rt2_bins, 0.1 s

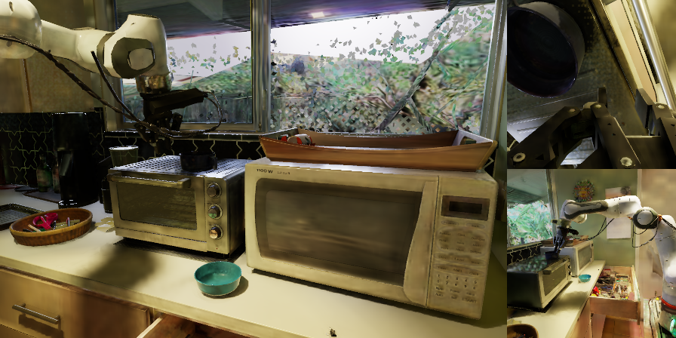R 719 58 330, 29 20 -94, -92 32 -22, 33. Camera 52 -625 438, 85 49 -19, 50 -87 -1

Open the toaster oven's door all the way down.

0 121 133 126 122 123 138 163
